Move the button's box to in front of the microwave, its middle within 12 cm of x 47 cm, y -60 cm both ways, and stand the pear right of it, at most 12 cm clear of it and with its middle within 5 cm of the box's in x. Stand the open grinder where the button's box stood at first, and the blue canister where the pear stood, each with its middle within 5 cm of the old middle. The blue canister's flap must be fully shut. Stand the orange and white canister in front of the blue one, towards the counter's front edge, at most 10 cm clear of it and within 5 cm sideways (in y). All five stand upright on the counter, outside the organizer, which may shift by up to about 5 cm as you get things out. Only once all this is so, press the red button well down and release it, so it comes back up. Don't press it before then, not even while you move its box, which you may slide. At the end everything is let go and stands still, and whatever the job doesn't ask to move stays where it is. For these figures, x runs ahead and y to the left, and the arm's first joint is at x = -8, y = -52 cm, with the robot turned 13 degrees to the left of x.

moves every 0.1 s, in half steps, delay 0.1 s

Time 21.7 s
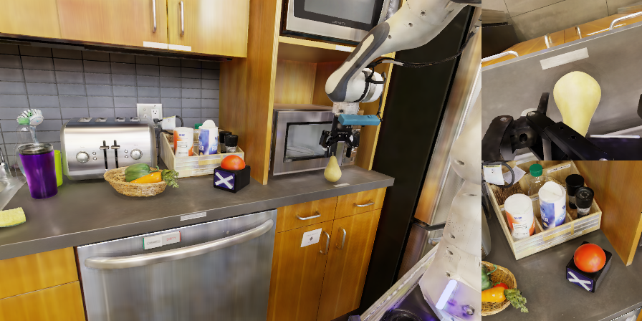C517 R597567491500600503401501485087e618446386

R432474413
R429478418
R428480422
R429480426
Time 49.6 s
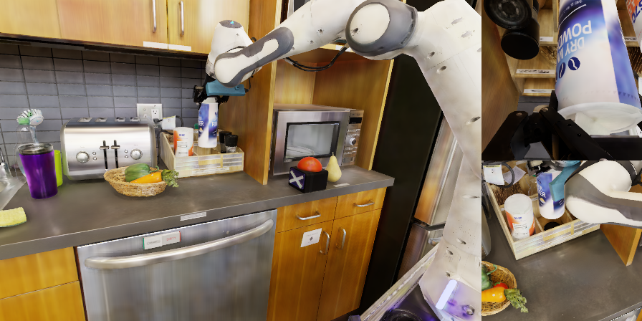C517 R468527514474579556410500457070e576470403

R500512498
R500510500
R500508500
R498504500
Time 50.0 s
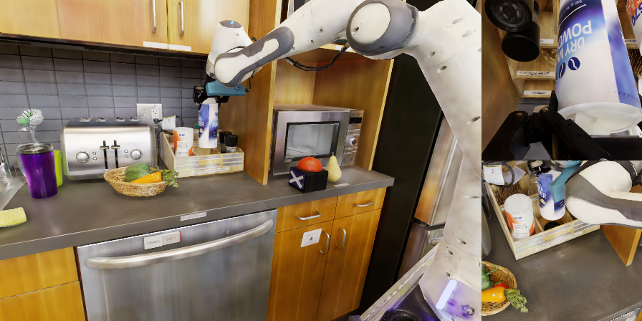C517 R468528514474579555410501457070e576470403

hold
R496498503
R496498503
R496498503
R506498478
R518498454
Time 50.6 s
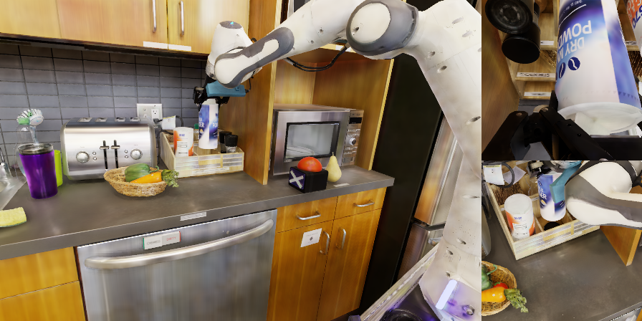C517 R468529514474579555410501457070e576470403

R524498426
R532496404
R532490394
R530490390
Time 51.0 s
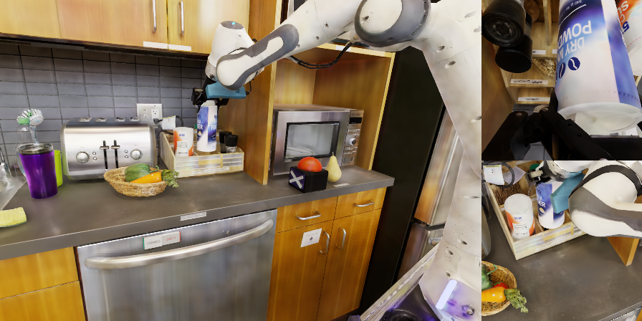C517 R468530505472579554411499455070e579465399

R524492392
R518496395
R514516406
R512532416
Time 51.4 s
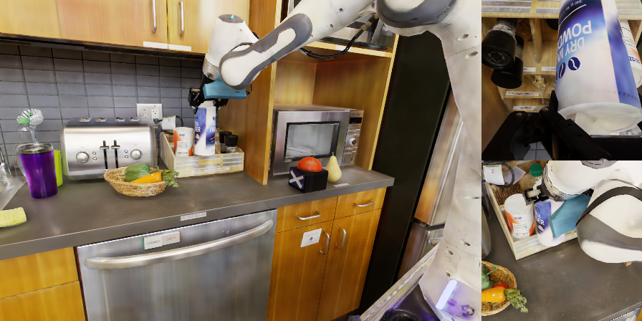C517 R468530489473580554411500455070e583459391

R516556438
R518572456
R519576474
R518570486
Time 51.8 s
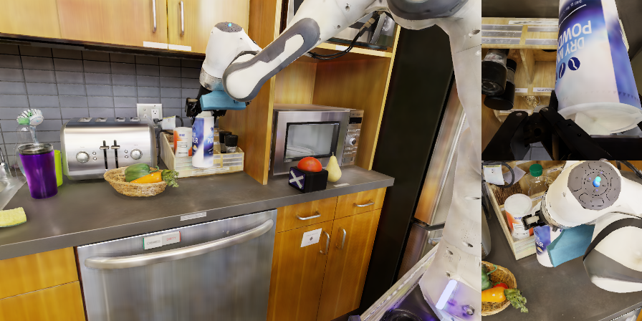C517 R468539479473580554410500456070e583457387

R511558496
R505534503
R499528506
R497522507
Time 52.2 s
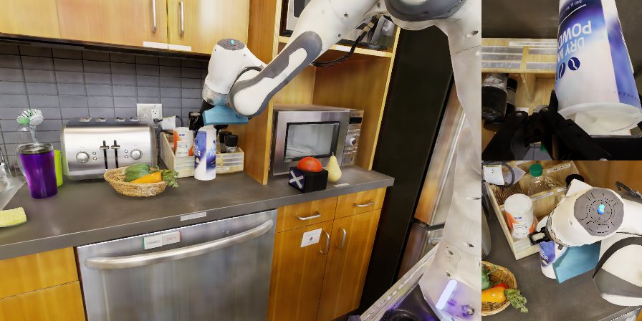C517 R471548476474580553410500456070e583457387

R497522507
R497522507
R496516509
R496512509
